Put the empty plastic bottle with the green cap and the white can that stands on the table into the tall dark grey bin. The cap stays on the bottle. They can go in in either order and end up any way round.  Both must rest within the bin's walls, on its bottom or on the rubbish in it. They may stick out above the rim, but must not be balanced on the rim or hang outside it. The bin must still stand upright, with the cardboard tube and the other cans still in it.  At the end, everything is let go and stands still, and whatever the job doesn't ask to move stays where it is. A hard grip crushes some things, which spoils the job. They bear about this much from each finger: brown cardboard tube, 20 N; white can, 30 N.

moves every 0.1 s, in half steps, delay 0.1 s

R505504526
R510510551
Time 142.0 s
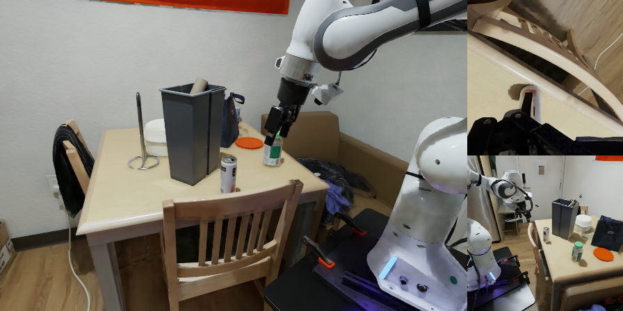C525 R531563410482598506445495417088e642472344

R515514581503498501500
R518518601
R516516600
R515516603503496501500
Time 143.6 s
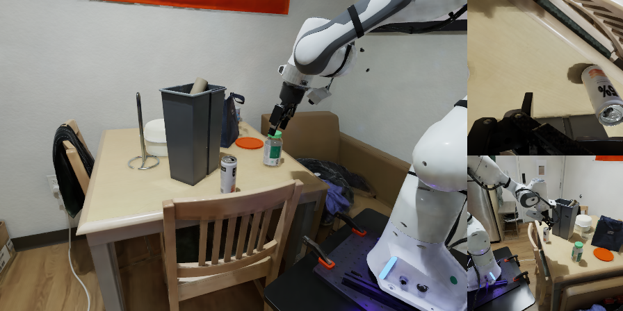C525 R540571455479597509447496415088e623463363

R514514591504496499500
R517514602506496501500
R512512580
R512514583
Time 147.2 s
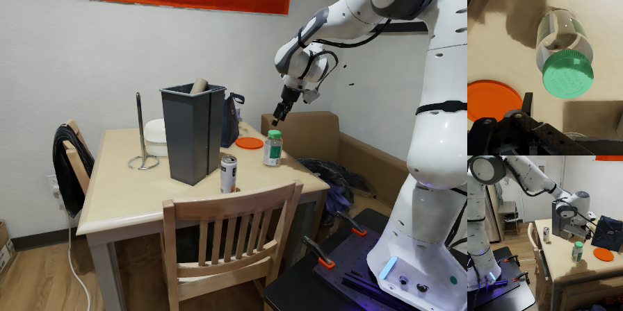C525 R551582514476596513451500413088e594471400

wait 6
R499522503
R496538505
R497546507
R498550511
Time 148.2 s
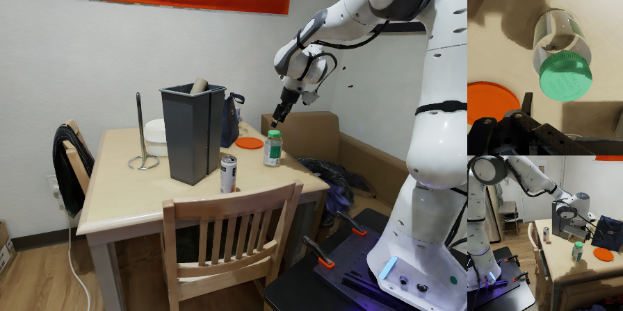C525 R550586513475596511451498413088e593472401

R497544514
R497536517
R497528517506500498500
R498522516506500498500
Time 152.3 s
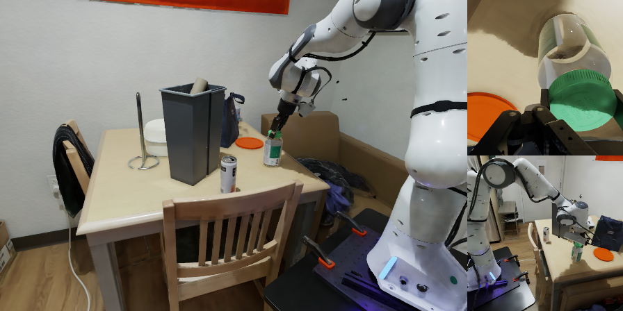C525 R549594516476596514452501413060e590475405

R490378488
R478360474
R470352465494504499490
R459356455493504497490
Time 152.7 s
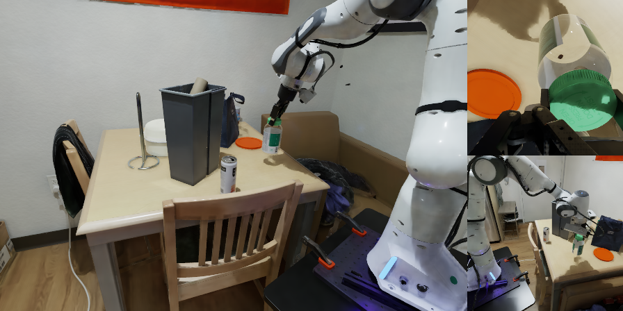C525 R545575513474595515453501412060e595471398

R453362450493504497490
R451368448495504496490
R450372449495506496490
R451372451496506493490
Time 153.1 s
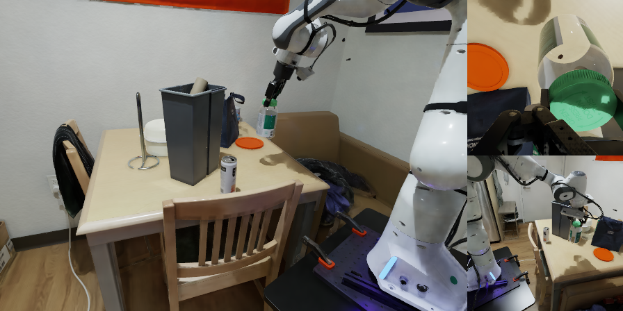C525 R536554505473595515453500412060e601466389

R449372452496506493490
R448370453496506493490
R449370455497506495490
R450370456497506495490
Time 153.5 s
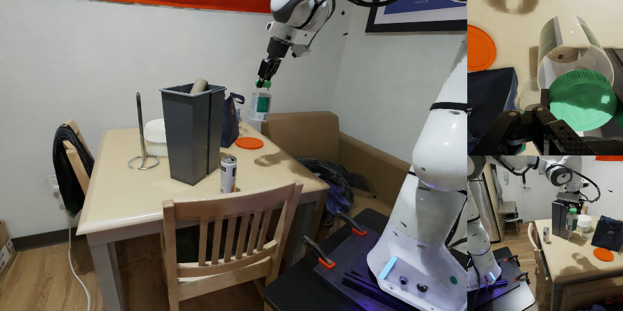C525 R527534497472595514454500411060e604464383

R449372459496506493490
R449372459497508492490
R447374463497508492490
R437380462497508492490
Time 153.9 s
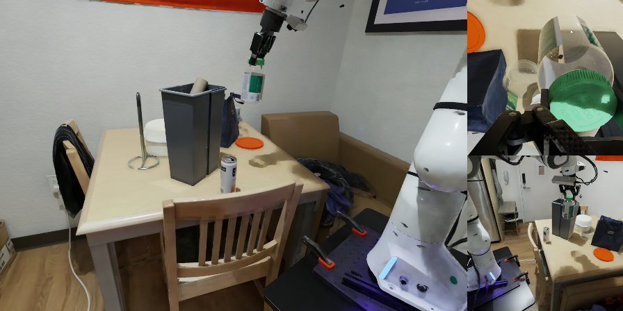C525 R517514488471595514454499411060e605464380

R430386462497508492490
R424412471499508491490
R419438482498508489490
R417460490498510489490
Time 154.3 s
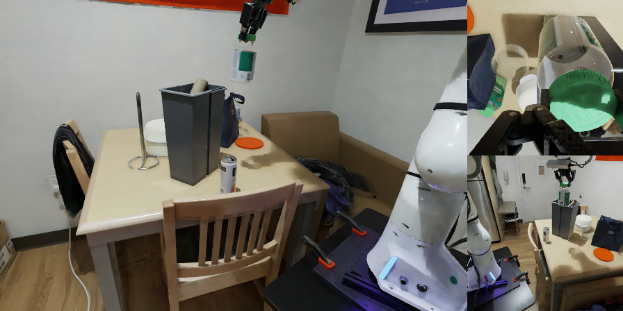C525 R507497479470594514455498411060e602464381

R438482505498510489490
R435496507498510489490
R428504504498508489490
R415504498498508489490
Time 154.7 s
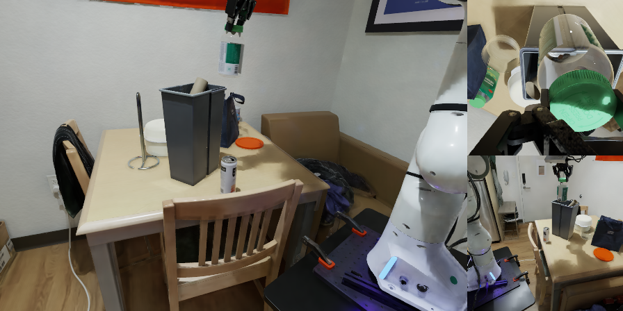C525 R496494476470594513454498411060e596466384

R432506502499508491490
R428514504501510490490
R426522503501510490490
R420526502499510491490
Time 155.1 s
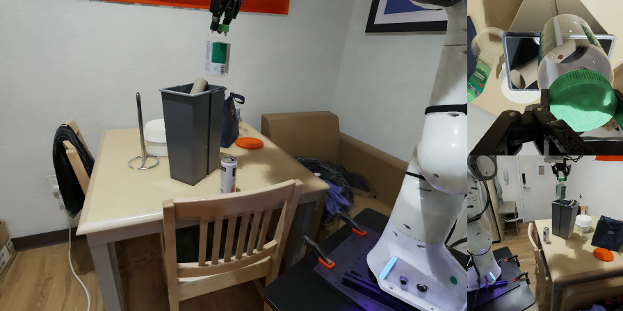C525 R485495473470595513454498411060e589468387

R433524504499508491490
R441524508499508491490
R449522510499508491490
R456518510501510490490
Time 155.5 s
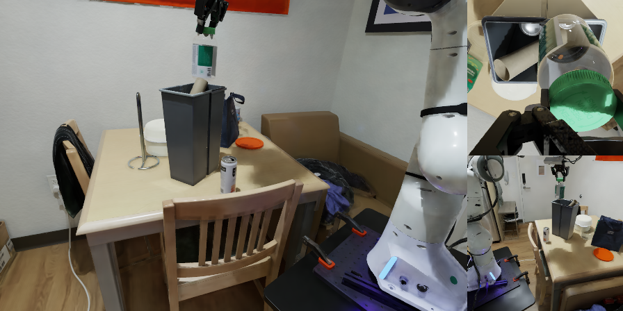C525 R475498471470595513454498411060e583471389

R461518509501510490490
R465518509501510490490
R472516509500508493490
R478516510500508493490
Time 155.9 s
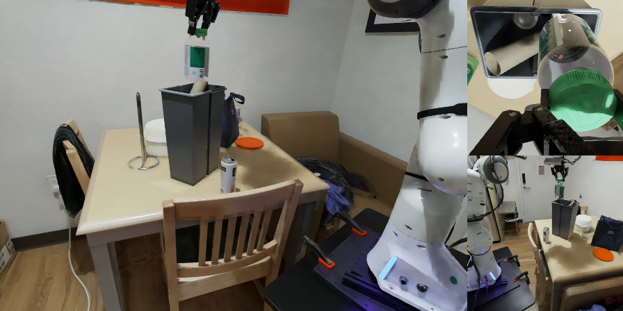C525 R470499470471595513454498411060e579473391

R481516510500508493490
R479516509500508493490
R479518509499508491490
R484518508499508491490
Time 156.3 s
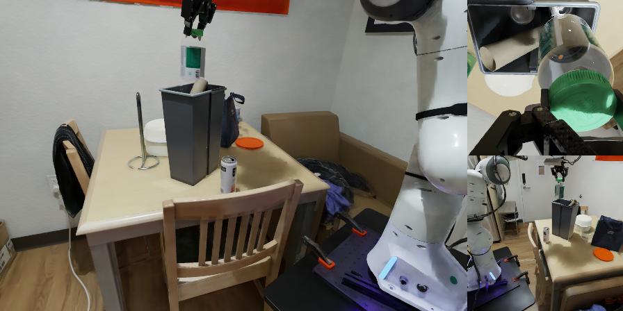C525 R467499470471595513454498411060e577475392

R489516509499508491490
R495514511500508493490
R498514511500510493490
R499514510500510493490
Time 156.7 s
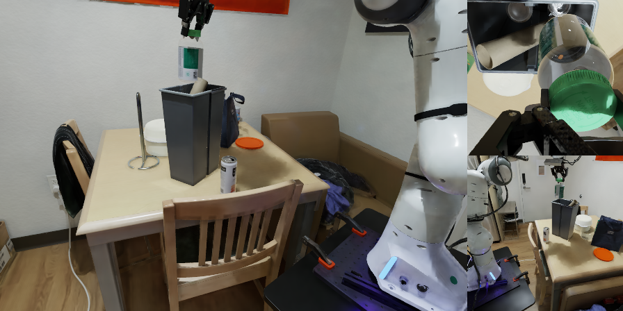C525 R466499470471595513454498411060e575476393

R499514510500508493490
R498510508500506493490
R497504507501504494490
R499500506
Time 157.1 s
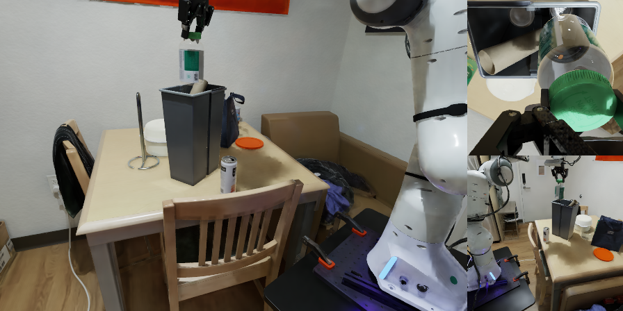C525 R466502471475596513451499413060e573477393

R499496503
R501496502
R503496501
hold
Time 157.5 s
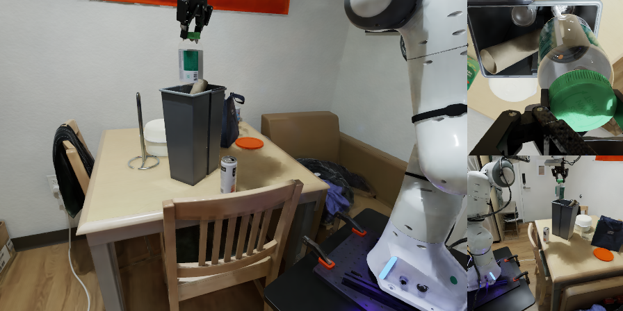C525 R465501471475596514451500413060e572478394

hold
hold
hold
hold
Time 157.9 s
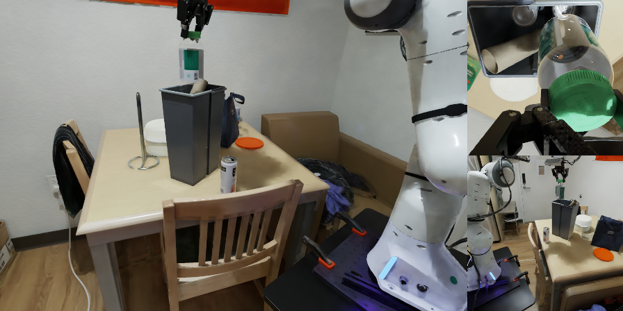C525 R465501472475596514451500413060e572478394

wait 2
R496518501
R489534505
R487558506
R484574508
R487588506
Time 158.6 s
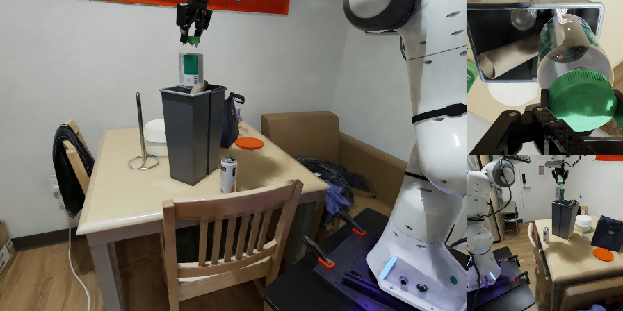C525 R464507472477596513451500413060e572478394

R496594501
R502570496
R511568491
R514562488499500503490
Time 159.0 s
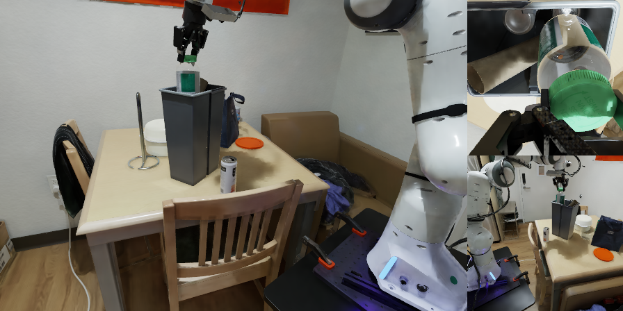C525 R462521474477596513450500413060e572478394

R516552487
R514548488
R509542489
R508536487
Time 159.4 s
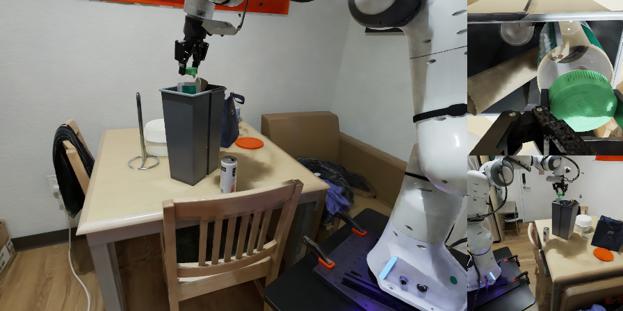C525 R463530473478597512450500413060e573477393

R508530487503498505490
R507516488503498505490
R508512490503498505490
R508508490
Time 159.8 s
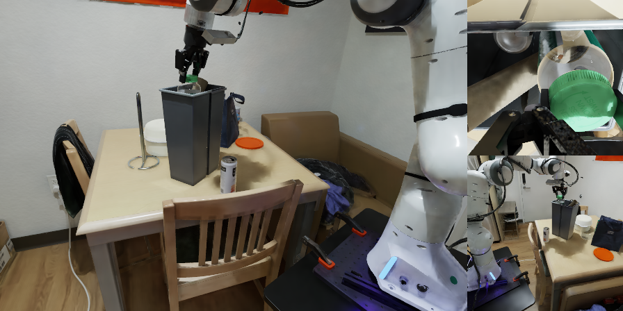C525 R463535473478597512450500413060e573476392

R508510490
R506512491
R506512491
R506510491
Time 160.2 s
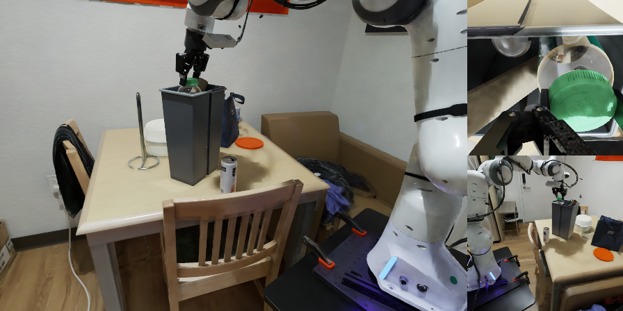C525 R463538473478597512450500413060e574476392

R504502492
R506498494
R506494494
R506492494
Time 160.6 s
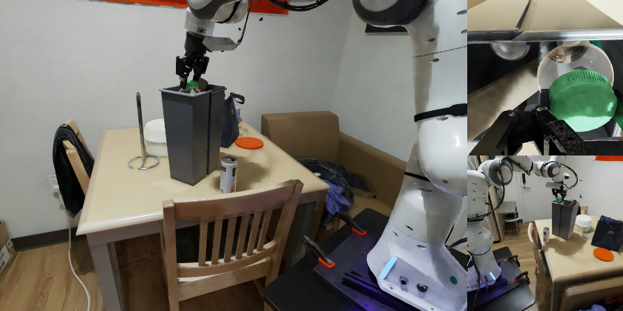C525 R463539472478597512450500413060e574476392

R504492495
R504492495
R504492495
R504494495
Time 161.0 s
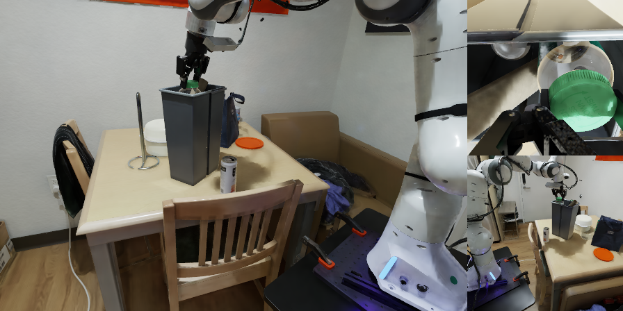C525 R463539472477596513450500414060e575475391

R502498496
hold
hold
hold
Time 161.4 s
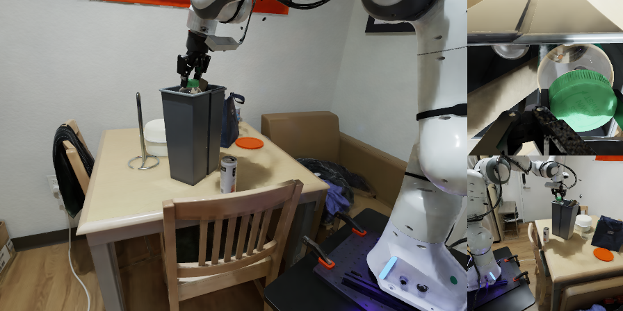C525 R464538471476596514451500413060e576474390

hold
R498500504
R498500504
R498500504
R498500504
hold
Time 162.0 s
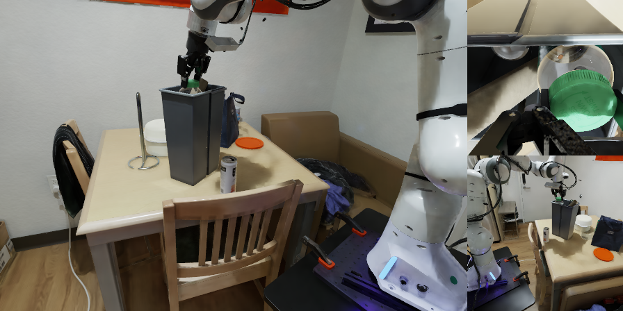C525 R464538472476596514451500413060e577474390

hold
hold
hold
R497500502500500500528
R497500502500500500528
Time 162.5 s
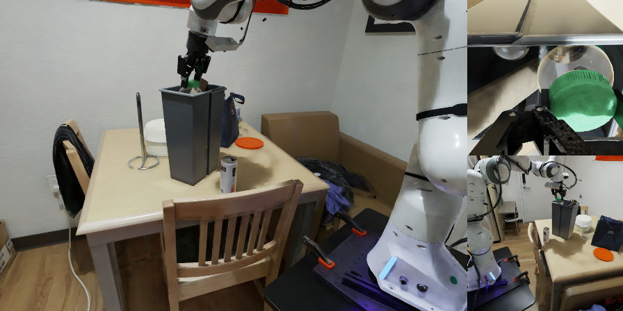C525 R464538472476596514451500413060e577474390

R497500502500500500528
R497500502500500500521
R498502501499500498512
hold
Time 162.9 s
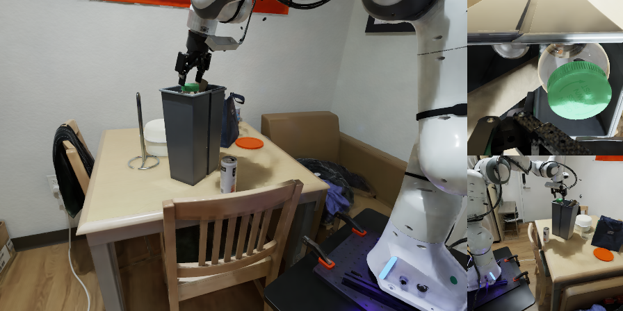C525 R464538472475596514451500413088e576474391

hold
hold
hold
R503498498
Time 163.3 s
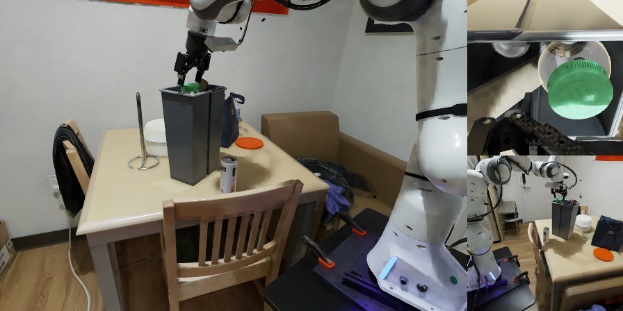C525 R463538472476596514451500413088e576475391

R503498498
R503498498
hold
hold
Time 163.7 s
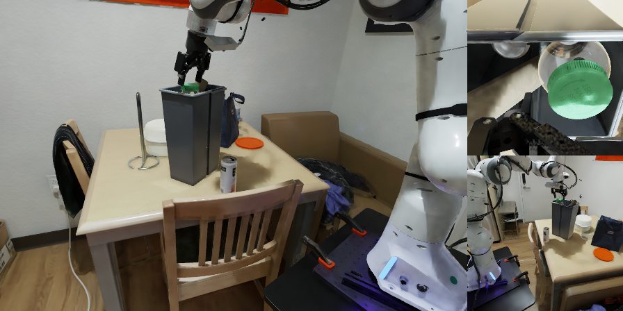C525 R464538472476596513451500413088e576475391

hold
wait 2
R510478493
R520454487
R545448473
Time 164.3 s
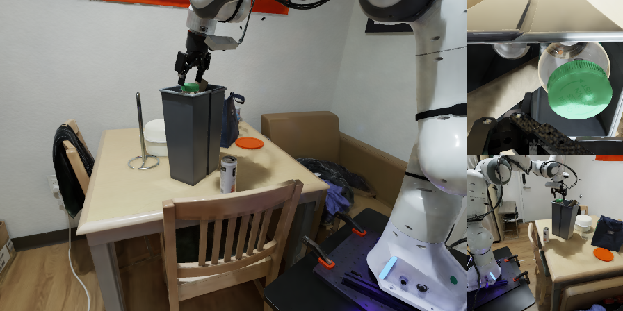C525 R464537472476596513451500413088e577474390

R568450458
R573462454
R585496447
R589526442500498500500
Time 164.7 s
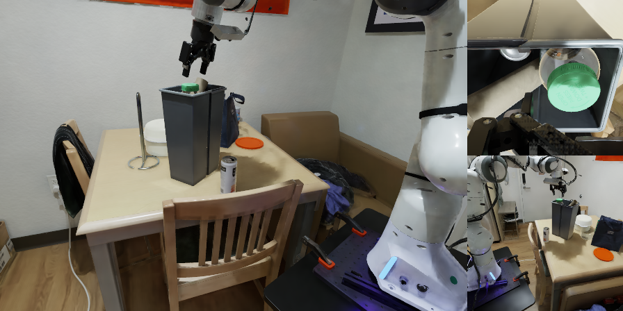C525 R470530468476596513451500413088e582471387

R591548438
R586562441
R581570444503498505500
R577574447503498505500
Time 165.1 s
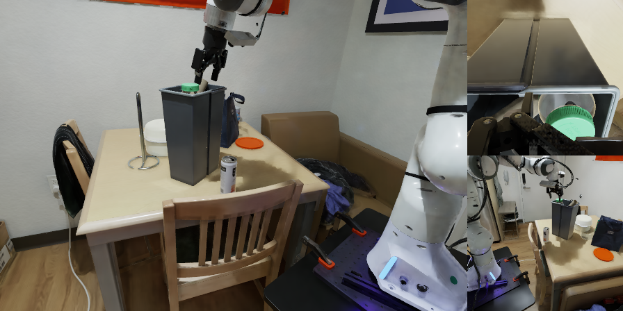C525 R481537462478597511451499413088e591467382

R572580450503498505500
R566582454504498507500
R561584458506498506500
R557586463506500506500
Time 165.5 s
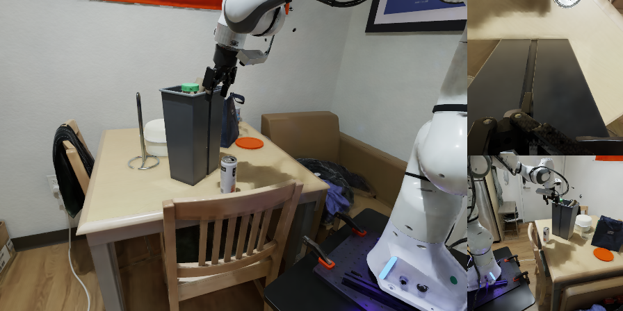C525 R489550456478597511452499412088e597465379

R552588466504500507500
R548588468504500507500
R543588471504500507500
R541586475503500505500
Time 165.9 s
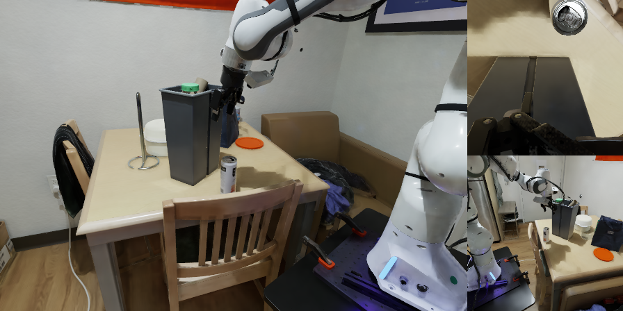C525 R494564452478597511453500412088e599464378

R538580477503500505500
R528558484504500507500
R521552488503502508500
R518546491503502508500
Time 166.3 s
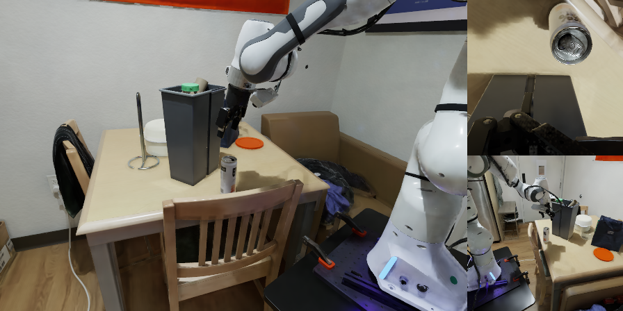C525 R498575450478597512453500412088e599464378

R514544493502502506500
R513540494502502506500
R511534495502502506500
R509528496502502506500
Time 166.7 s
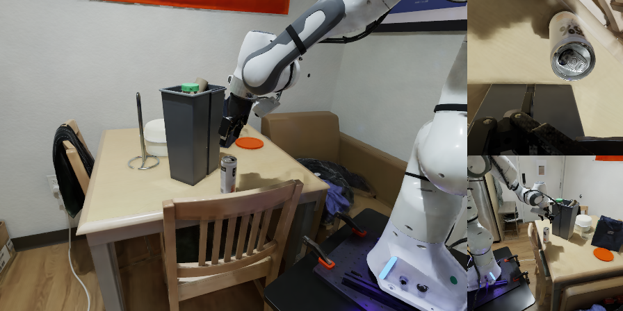C525 R500581449478597512453501412088e598464378

R508524497502502506500
R508520497502502506500
R508520497500502507500
R508520497500502507500
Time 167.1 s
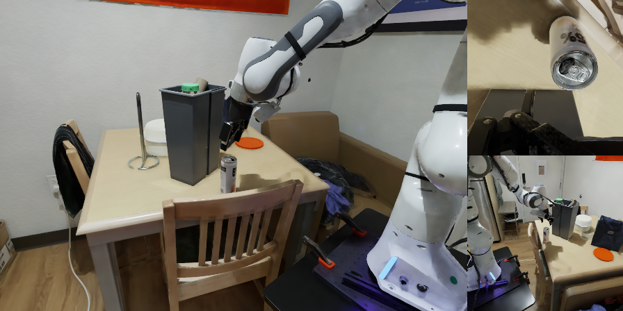C525 R501584448479597512453501412088e597465379

R506516498502502506500
R504510499503502508500
R504506499503502508500
R504502499502502506500
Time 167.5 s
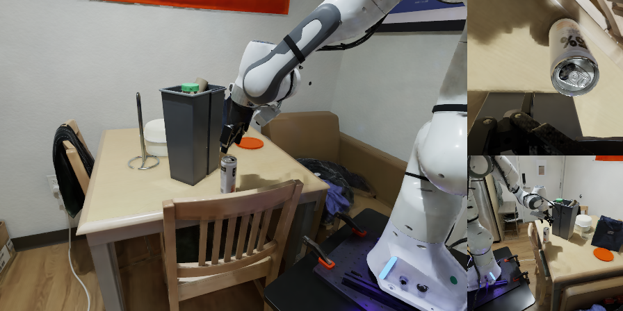C525 R501586448478597512453500412088e596465379

R504502499502502506500
R504500499502502506500
R506500498
R505500497
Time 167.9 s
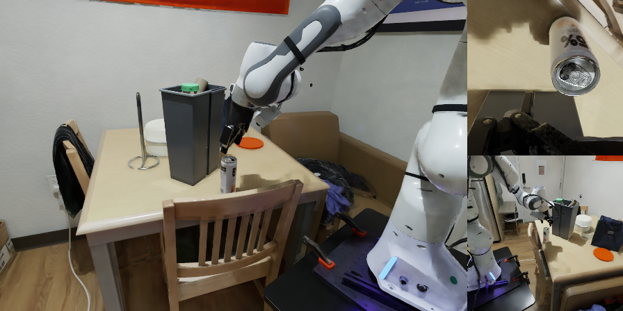C525 R501586448476596513453500412088e596465379

R505496497
R503494498
R503492498
R502494499
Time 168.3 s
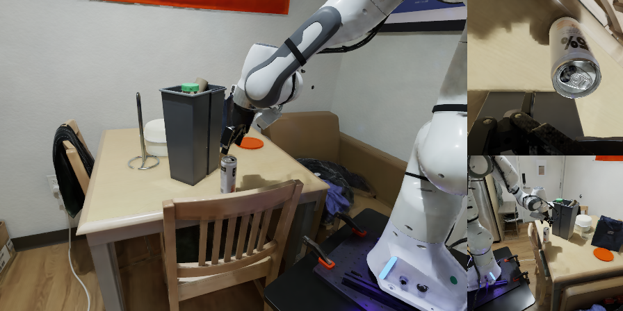C525 R501587448476596513452500412088e596465379

R502496499
hold
hold
hold
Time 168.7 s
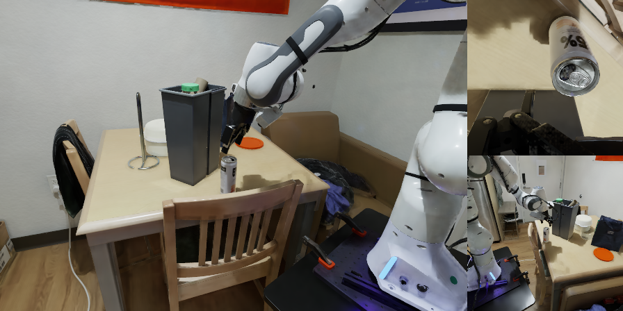C525 R502586448475596513453500412088e597465379

hold
R499520498
R497538499
R494556499
R489564502
R486566504
R483550504
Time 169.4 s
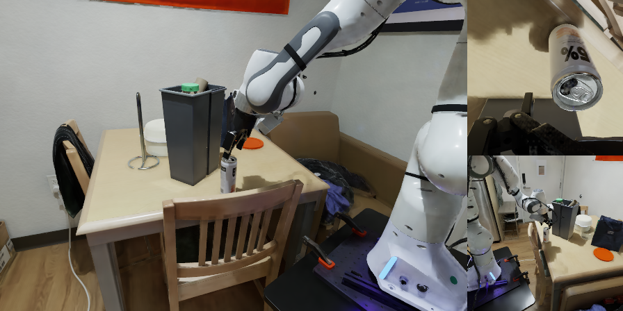C525 R503593447476596513452499412088e594465380

R481542503
R481534503
R481532503
R482530502
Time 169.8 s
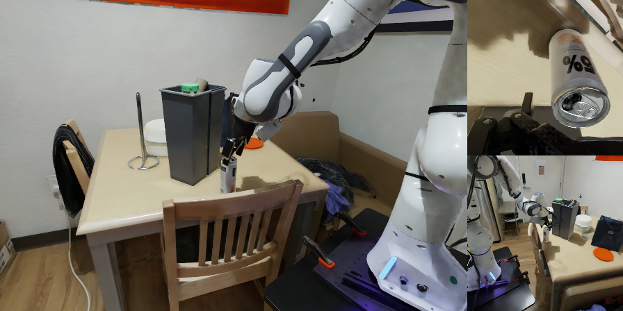C525 R502597447476596513452500412088e591467382

R482532502500500500500
R482532502
R483532504
R482526505
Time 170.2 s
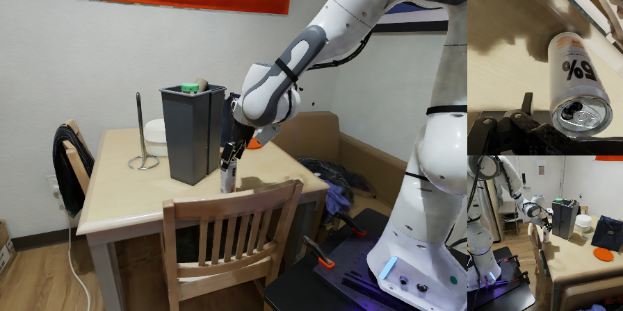C525 R502600447476596512452499412088e589467383

R482520505
R482514505
R483510507
R483510507
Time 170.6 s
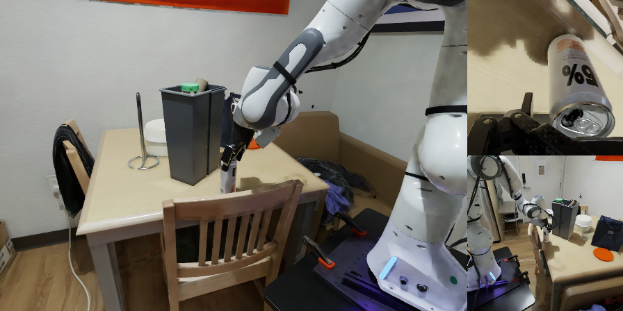C525 R502602447476596512452499412088e587468384

R484510505
R489508505
R493506504
R498502504
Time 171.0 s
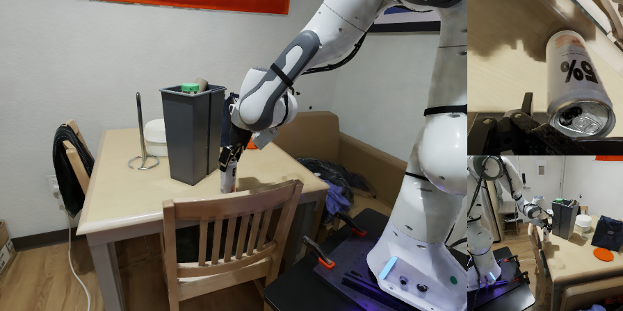C525 R500603447476596512452500412088e586469385

hold
hold
R502496499
R502496496
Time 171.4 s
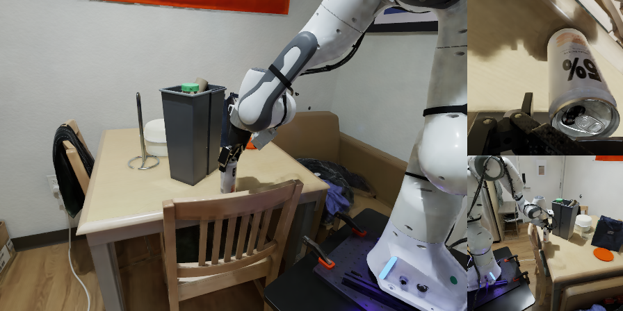C525 R500603448476596513452500412088e585469385

R502496496
R502496496
R503496498
R503496498
R503496498
R503498498500500500467
R503498498500500500467
R503498498500500500471
R503498498500500500480
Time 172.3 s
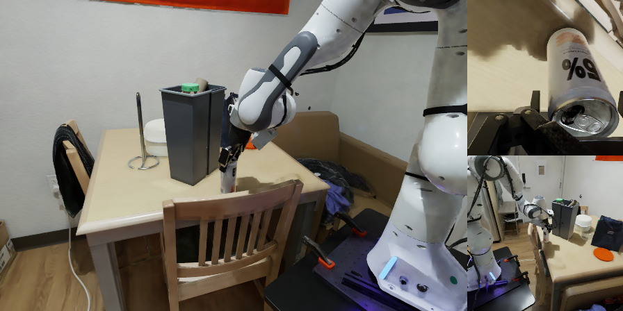C525 R500603448476596513452500412066e585469385

R503498498499500498489
R503500498
R503500498
R503500498
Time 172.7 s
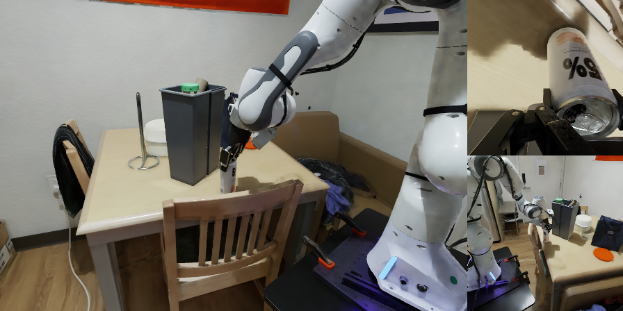C525 R500603448476596513452500412056e585469385

R503500498
R503500498
hold
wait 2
R501472502
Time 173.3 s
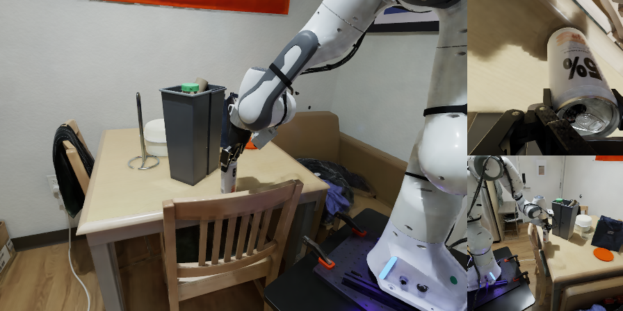C525 R500603447476596512452499412056e586468385

R501444502
R498404504
R494374506
R492352510
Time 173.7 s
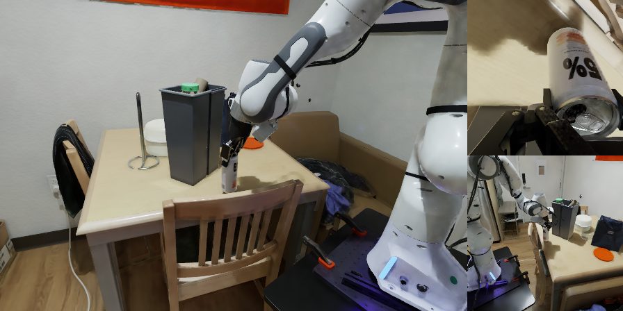C525 R500593448477597512454500411056e592466382

R490344514
R488342518
R485346522
R483348525
